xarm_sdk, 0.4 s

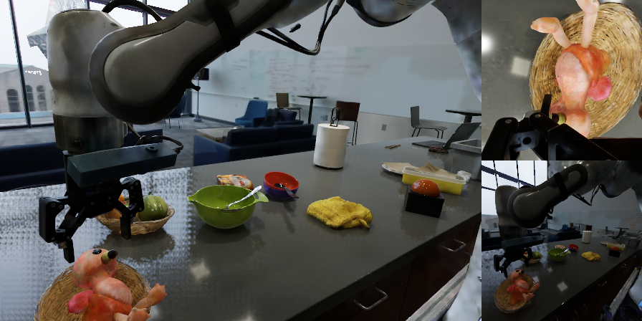R 407 511 162, -2 1 -100, -24 97 1, 87. Camera -48 588 439, 76 -59 -28, -60 -80 5
arm.set_servo_cartesian([407.0, 511.2, 162.5, 179.2, -0.8, -166.0])
arm.set_gripper_position(847)

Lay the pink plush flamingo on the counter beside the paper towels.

arm.set_servo_cartesian([413.2, 518.0, 160.2, 180.3, -0.4, -166.9])
